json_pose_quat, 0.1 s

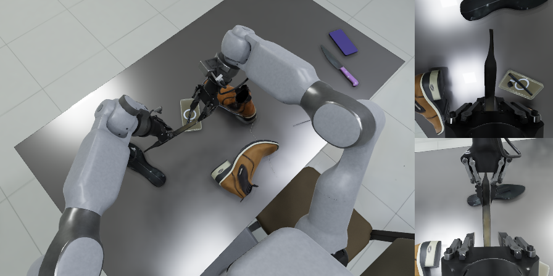R 538 -177 256, 0 52 -85, 100 1 1, 39. L 542 -91 217, 1 -45 -89, 100 1 0, 17. Camera 146 36 1104, 33 -22 -92, -56 -83 0
{"right": {"position": [0.538, -0.177, 0.256], "rotation": [0.191, -0.677, -0.684, -0.193], "gripper": 0.039}, "left": {"position": [0.542, -0.091, 0.217], "rotation": [0.167, 0.685, 0.690, -0.163], "gripper": 0.017}}

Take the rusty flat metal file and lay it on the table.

{"right": {"position": [0.539, -0.170, 0.253], "gripper": 0.038}, "left": {"position": [0.542, -0.091, 0.216], "rotation": [0.166, 0.685, 0.690, -0.164], "gripper": 0.000}}
